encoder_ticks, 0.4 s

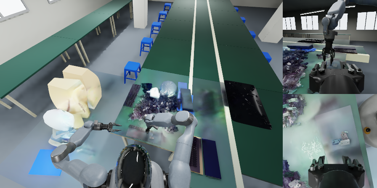R joints 42 70 -106 90 -75 46 -3, 471 -89 40, 7 2 -100, -86 51 -5, 55. L joints 7 -27 50 -70 -71 -27 77, 440 190 184, 1 -99 -17, -100 -1 -1, 43. Camera -45 -37 1284, 64 2 -77, 1 -100 -2
2524,2845,847,3076,1192,2570,2013,55,2127,1743,2620,1254,1240,1744,2926,43

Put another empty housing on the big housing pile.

2581,2886,758,3141,1106,2511,2122,54,2127,1743,2620,1254,1240,1744,2926,42
